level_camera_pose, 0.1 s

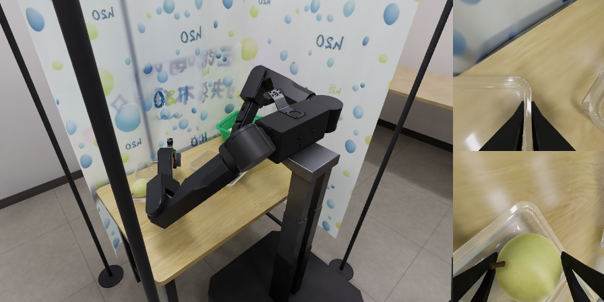R -1 820 998, -30 85 -43, -86 -43 -26, 85. L -267 819 1072, -4 81 58, 100 0 7, 9. Camera 864, 0 56 83, 100 0 0
R500705499470585457414457474085 L433705518496581558600500507009

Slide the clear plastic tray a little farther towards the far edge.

R501695502470585457413457475084 L425705517497581558600500505002
